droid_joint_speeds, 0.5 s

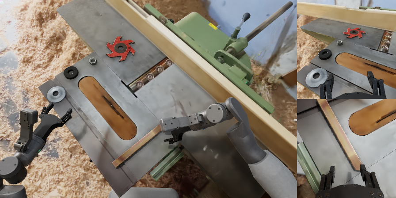R joints 50 46 -47 -100 7 24 79, 397 -78 79, -3 61 -79, 96 24 16, 54. L joints 14 27 -29 -125 -30 46 -26, 464 326 142, 92 -28 -28, -28 -96 4, 72. Camera 168 0 878, 42 -1 -91, 2 -100 2

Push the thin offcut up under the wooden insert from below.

[0.98, -0.56, -1.23, 0.54, 0.42, -0.39, 0.00, 0.27, 0.00, 0.00, 0.00, 0.00, 0.00, 0.00, 0.00, 0.00]
